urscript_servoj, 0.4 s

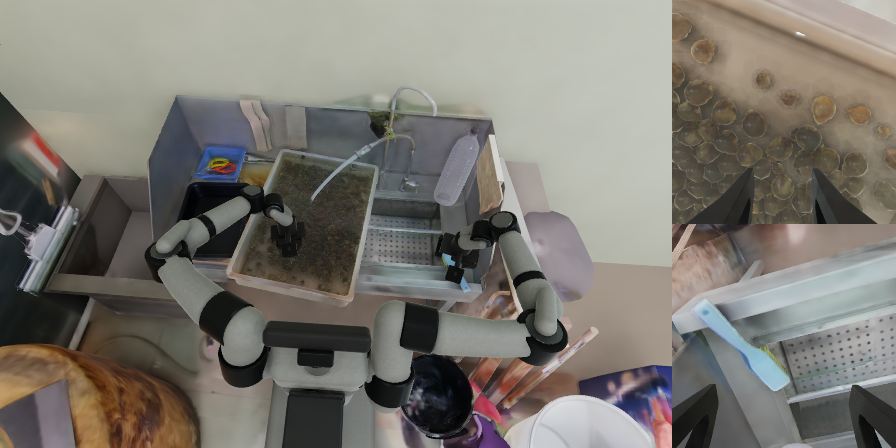R joints -55 89 -50 -105 -31 -65 -57, 329 -373 277, 0 -1 -100, 32 95 0, 70. L joints -68 48 -71 -93 -3 -45 -83, 358 113 228, -32 -7 -94, -19 98 -1, 30. Camera -152 -21 1277, 51 0 -86, 4 -100 3
servoj([-0.9589, 1.5601, -0.8756, -1.8245, -0.5449, -1.1310, -0.9897]) # right
rq_move(57) # right
servoj([-1.1888, 0.8436, -1.2456, -1.6201, -0.0446, -0.7785, -1.4573]) # left
rq_move(169) # left

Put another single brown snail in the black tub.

servoj([-1.1545, 0.6720, -1.3754, -1.6989, -0.1236, -0.5417, -1.3398]) # left
rq_move(166) # left
